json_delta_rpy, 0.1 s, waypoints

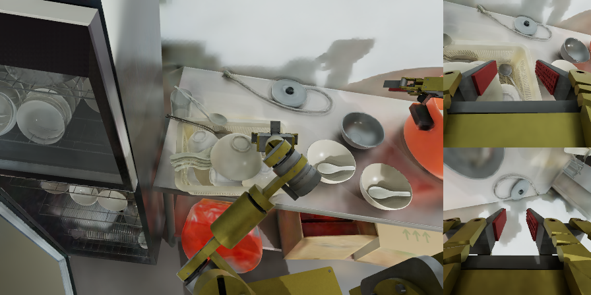R 640 -308 262, 69 43 -58, -7 84 54, 35. L 546 112 180, 60 -35 -72, -31 -93 20, 64. Camera 38 465 939, 53 -20 -82, -20 -97 10

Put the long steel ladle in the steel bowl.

{"right": {"position": {"x": 0.5, "y": 0.0, "z": 1.0}, "rotation": {"roll": 0.3, "pitch": 0.0, "yaw": -0.2}, "grip": 0.43}, "left": {"position": {"x": -33.9, "y": -11.2, "z": -8.4}, "rotation": {"roll": 2.8, "pitch": 6.1, "yaw": 5.1}, "grip": 0.39}}
